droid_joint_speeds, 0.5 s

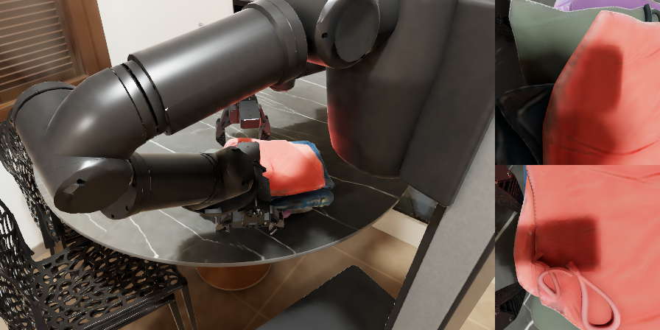R joints -60 -10 88 -87 41 16 87, 405 62 53, 14 -6 -99, 45 89 1, 92. L joints 2 81 -63 -139 64 20 39, 172 200 2, 38 -25 -89, -53 -85 1, 92. Camera -321 549 655, 65 -46 -60, -57 -82 0

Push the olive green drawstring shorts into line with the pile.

[-0.10, -0.06, 0.02, 0.07, -0.12, -0.11, -0.09, 0.00, 0.09, 0.13, -0.06, -0.02, -0.08, -0.17, -0.02, 0.00]
